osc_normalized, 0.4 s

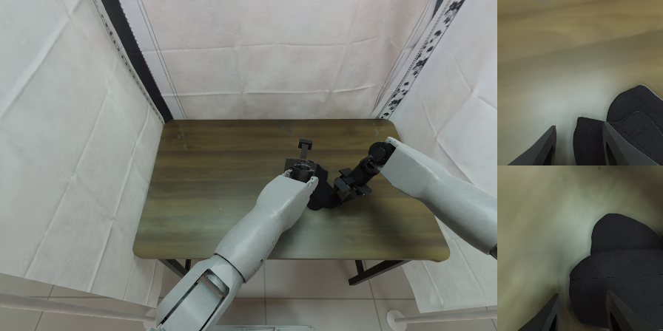R 537 -243 49, -26 41 -87, 85 53 0, 39. L 668 -125 45, 68 -16 -71, -22 -98 1, 39. Base. Head 0 56. Camera 160 58 797, 56 0 -83, 1 -100 0

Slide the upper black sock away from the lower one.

[-0.002, 0.001, -0.001, 0.000, 0.000, 0.000, 0.12, -0.018, -0.007, -0.116, -0.017, -0.009, -0.023, 0.11, 0.000, 0.000, 0.000, 0.000, 0.000]
